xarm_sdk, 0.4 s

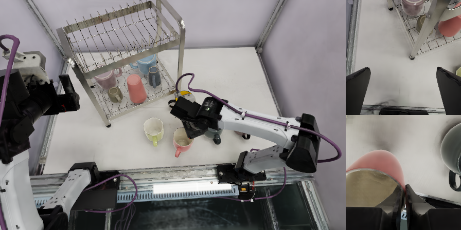R 143 -100 137, 35 10 -93, 32 -95 2, 6. L 188 314 367, 85 4 -52, 4 -100 0, 90. Camera -155 -4 857, 47 -3 -88, -6 -100 0
right.set_servo_cartesian([142.8, -99.5, 137.0, 178.8, -21.5, 19.0])
right.set_gripper_position(55)
left.set_servo_cartesian([188.2, 313.8, 366.9, -179.5, -58.6, 1.9])
left.set_gripper_position(843)

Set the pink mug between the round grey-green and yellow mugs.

right.set_servo_cartesian([203.6, -96.0, 132.7, 179.3, -21.9, 38.9])
right.set_gripper_position(0)
left.set_servo_cartesian([188.3, 313.6, 367.0, -179.5, -58.6, 1.9])
left.set_gripper_position(850)
